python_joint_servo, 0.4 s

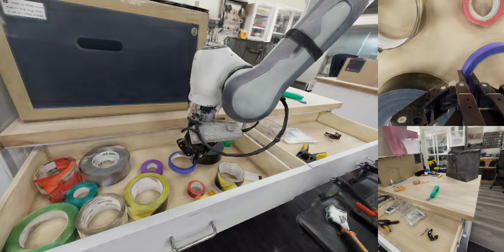R joints 37 44 6 -105 -14 149 61, 467 437 -107, 4 -2 -100, 15 99 -1, 10. Camera 119 663 240, 77 -42 -47, -43 -90 10
arm.servo_j([0.648, 0.763, 0.105, -1.836, -0.250, 2.603, 1.069])
arm.gripper.move(0.010)

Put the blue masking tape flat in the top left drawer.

arm.servo_j([0.657, 0.775, 0.095, -1.822, -0.249, 2.623, 1.069])
arm.gripper.move(0.000)
